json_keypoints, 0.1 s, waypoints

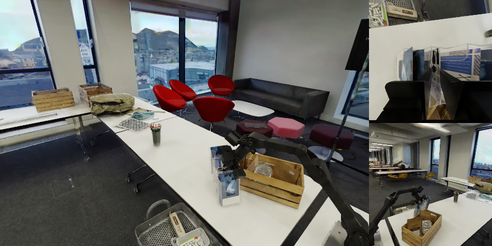R 546 144 172, 46 16 -87, 86 -33 39, 12. Camera 54 809 778, 72 -57 -39, -62 -79 0
{"arm": {"points": [491.2, 124.2, 276.6, 532.7, 149.1, 165.7, 559.8, 138.5, 178.0]}}

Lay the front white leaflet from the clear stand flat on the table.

{"arm": {"points": [491.0, 124.1, 277.2, 533.9, 148.7, 167.4, 551.4, 141.8, 174.6]}}
